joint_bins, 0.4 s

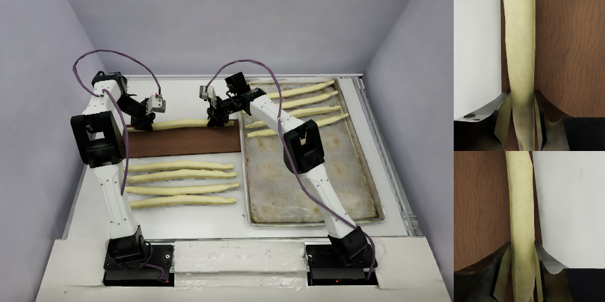R joints 30 155 140 -33 -45 -41, 491 105 48, 4 84 -54, 100 -3 2, 27. L joints 11 140 122 -73 36 94, 476 327 42, 9 -57 -81, -99 -13 -2, 27. Camera -109 45 859, 50 -1 -87, -1 -100 1

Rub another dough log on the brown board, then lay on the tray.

128 127 127 128 128 128 37 127 128 128 128 127 128 36
